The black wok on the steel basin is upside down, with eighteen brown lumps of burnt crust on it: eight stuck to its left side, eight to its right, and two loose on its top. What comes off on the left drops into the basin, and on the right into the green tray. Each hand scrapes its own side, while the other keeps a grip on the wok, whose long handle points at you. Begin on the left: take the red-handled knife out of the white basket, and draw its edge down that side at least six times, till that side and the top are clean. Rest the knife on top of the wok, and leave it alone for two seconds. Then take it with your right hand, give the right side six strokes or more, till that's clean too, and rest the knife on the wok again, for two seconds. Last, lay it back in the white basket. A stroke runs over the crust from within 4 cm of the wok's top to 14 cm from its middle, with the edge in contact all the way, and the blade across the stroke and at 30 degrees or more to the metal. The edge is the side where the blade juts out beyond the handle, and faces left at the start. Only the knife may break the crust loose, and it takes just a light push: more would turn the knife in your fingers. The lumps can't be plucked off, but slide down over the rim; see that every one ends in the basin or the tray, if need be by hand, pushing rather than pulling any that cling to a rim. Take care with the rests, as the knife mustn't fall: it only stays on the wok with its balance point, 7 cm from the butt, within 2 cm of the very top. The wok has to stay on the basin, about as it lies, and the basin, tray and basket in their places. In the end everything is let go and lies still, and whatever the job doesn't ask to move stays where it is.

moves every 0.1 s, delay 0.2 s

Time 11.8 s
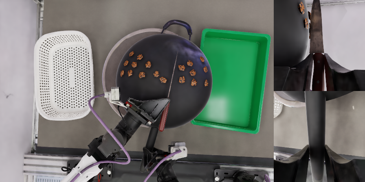C583 R488694203465559573582557493030 L502661249562505578514401496023

L449497508499495486490
L444500507497495483490
L444511506494496482490
L445521505490498482490
L451530502487500482490
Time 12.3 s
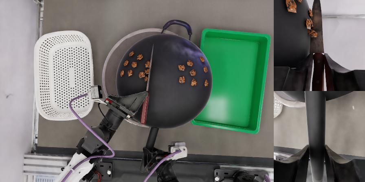C583 R488694203465559573582557493030 L484663255554500584501400499023

L457538501484503483490
L470541496484510487490
L480546491483516491490
L485516493491513494490
L488487495499508496490
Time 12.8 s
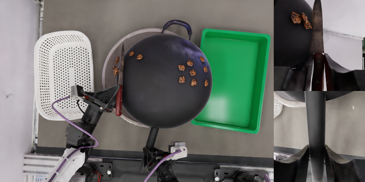C583 R488694203465559573582557493030 L462674259545502589481402512023

L511460495505510500490
L528442499508512504490
L556440499511520511490
L576450495511526519490
L582480485508527523490
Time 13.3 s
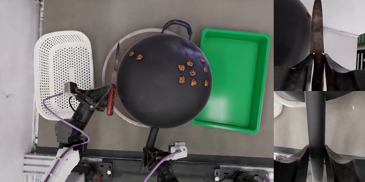C583 R488694203465559573582557493030 L460665260553497585479403510023

L577503479507524526490
L558520480505517522490
L544527484504511519490
L523527493503505513490
L510523500503501508490
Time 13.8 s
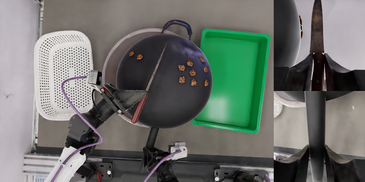C583 R488694203465559573582557493030 L488655254577499564500400498023

L497520506500499504490
L489519507498498501490
L478513510497497496490
L469509513496496493490
L460511517493495489490
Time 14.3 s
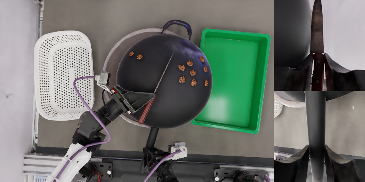C583 R488694203465559573582557493030 L491662253578504563507400498023

L458513517491496487490
L457519516488497486490
L458523515486499486490
L462528512484502487490
L466531510484504488490
